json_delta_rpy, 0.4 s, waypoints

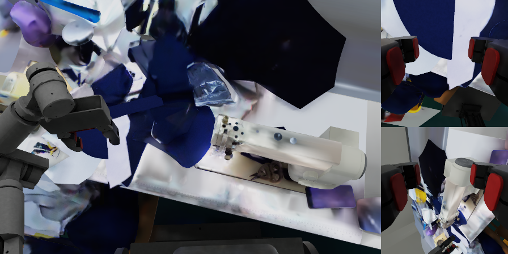R 188 -496 359, 79 4 -61, -61 3 -79, 106. L 436 358 71, -1 -1 -100, 11 -99 0, 106. Camera 69 55 1126, 37 -2 -93, -3 -100 1

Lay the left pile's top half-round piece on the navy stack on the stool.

{"right": {"position": {"x": -0.9, "y": -1.4, "z": 1.8}, "rotation": {"roll": 0.0, "pitch": 0.0, "yaw": -0.1}}, "left": {"position": {"x": 7.2, "y": -1.4, "z": -0.9}, "rotation": {"roll": 0.3, "pitch": -0.1, "yaw": 1.2}}}
